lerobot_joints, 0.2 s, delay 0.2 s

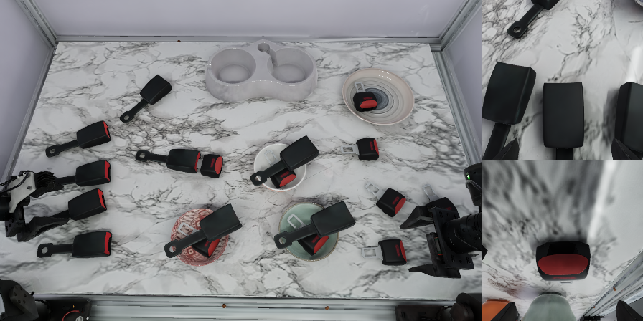R joints 1 62 33 -62 -25 91, 137 -328 68, -1 42 -91, -100 1 1, 79. L joints 30 83 38 -52 45 100, 217 388 68, 28 -65 -71, -92 -39 -1, 78. Camera 1 -6 720, 44 2 -90, 1 -100 -1
{"right_j1.pos": 1.0, "right_j2.pos": 61.6, "right_j3.pos": 33.2, "right_j4.pos": -62.0, "right_j5.pos": -24.7, "right_j6.pos": 91.0, "right_grip.pos": 84, "left_j1.pos": 30.4, "left_j2.pos": 83.4, "left_j3.pos": 38.2, "left_j4.pos": -51.9, "left_j5.pos": 44.9, "left_j6.pos": 99.9, "left_grip.pos": 82}

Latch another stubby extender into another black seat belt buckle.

{"right_j1.pos": 3.5, "right_j2.pos": 64.0, "right_j3.pos": 30.9, "right_j4.pos": -56.0, "right_j5.pos": -23.0, "right_j6.pos": 91.9, "right_grip.pos": 85, "left_j1.pos": 28.7, "left_j2.pos": 86.7, "left_j3.pos": 36.3, "left_j4.pos": -44.6, "left_j5.pos": 45.3, "left_j6.pos": 96.0, "left_grip.pos": 83}
